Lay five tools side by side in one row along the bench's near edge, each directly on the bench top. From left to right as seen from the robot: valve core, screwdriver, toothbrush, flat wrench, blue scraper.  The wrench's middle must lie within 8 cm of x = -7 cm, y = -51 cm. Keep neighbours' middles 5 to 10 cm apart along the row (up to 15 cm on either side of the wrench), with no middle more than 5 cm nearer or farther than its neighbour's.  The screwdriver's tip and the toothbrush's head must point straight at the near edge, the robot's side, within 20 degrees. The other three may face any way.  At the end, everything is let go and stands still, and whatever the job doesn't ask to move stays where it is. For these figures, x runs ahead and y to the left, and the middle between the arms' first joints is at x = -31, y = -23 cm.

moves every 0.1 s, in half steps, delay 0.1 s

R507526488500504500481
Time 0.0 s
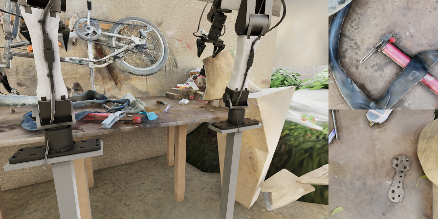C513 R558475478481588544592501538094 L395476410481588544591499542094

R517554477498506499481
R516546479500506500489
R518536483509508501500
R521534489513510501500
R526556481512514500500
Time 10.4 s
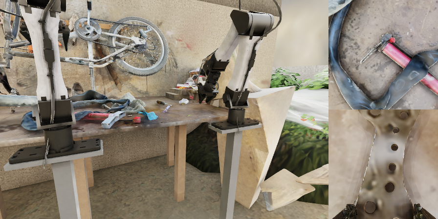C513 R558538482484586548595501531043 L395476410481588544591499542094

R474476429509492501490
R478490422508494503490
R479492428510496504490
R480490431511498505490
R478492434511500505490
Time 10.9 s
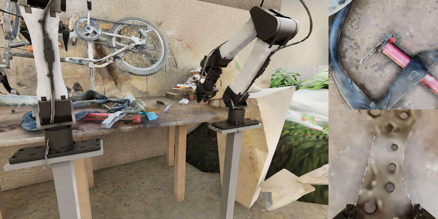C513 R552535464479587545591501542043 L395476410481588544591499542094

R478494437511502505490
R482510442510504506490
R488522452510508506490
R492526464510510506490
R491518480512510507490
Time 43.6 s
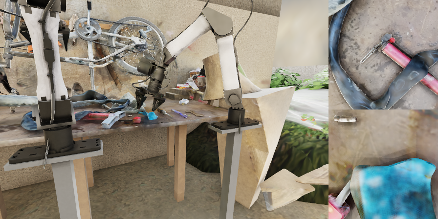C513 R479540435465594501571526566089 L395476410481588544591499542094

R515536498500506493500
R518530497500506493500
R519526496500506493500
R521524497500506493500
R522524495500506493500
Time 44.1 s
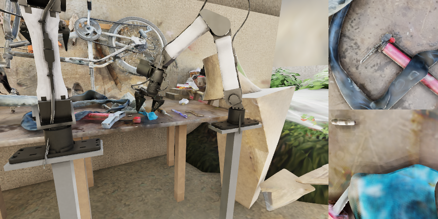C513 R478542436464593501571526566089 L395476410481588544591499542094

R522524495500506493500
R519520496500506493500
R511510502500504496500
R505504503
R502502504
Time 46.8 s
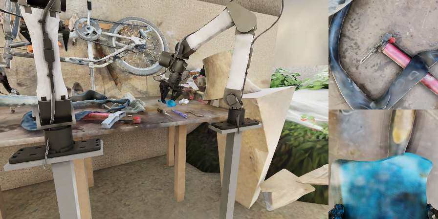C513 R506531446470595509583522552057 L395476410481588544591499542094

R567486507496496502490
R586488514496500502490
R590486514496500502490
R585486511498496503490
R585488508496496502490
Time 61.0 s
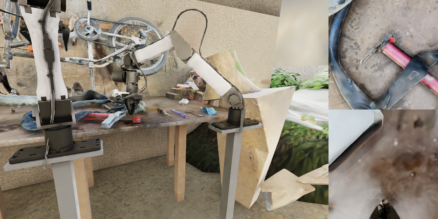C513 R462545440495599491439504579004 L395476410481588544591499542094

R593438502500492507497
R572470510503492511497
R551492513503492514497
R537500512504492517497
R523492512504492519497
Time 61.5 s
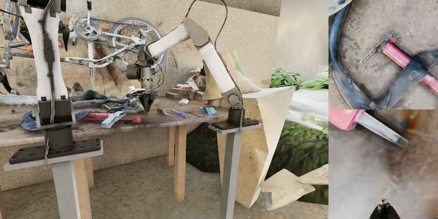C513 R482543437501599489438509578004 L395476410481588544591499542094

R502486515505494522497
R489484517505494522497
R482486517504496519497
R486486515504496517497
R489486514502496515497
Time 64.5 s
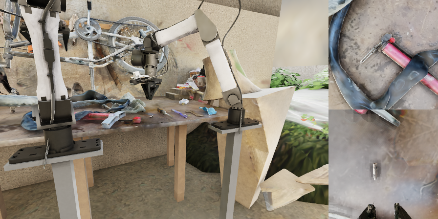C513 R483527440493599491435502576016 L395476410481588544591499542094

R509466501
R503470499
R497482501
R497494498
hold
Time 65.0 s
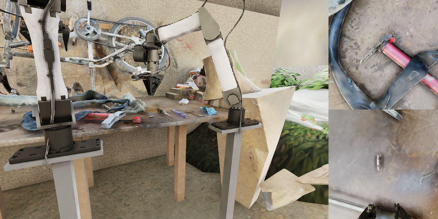C513 R485522440492599492435501576016 L395476410481588544591499542094

hold
hold
hold
hold
hold
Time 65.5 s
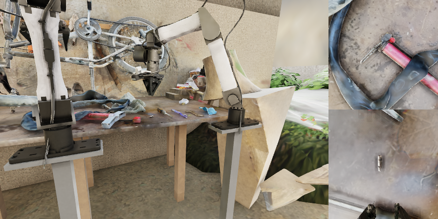C513 R485522440492599491434502575016 L395476410481588544591499542094

hold
hold
hold
hold
hold
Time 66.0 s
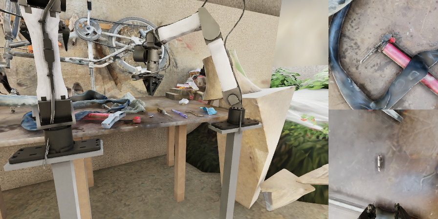C513 R485522439492599491434502575016 L395476410481588544591499542094

hold
hold
hold
hold
hold
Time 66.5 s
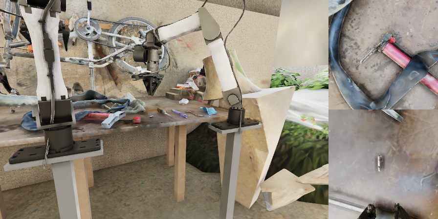C513 R485522439492599491434502575016 L395476410481588544591499542094

done
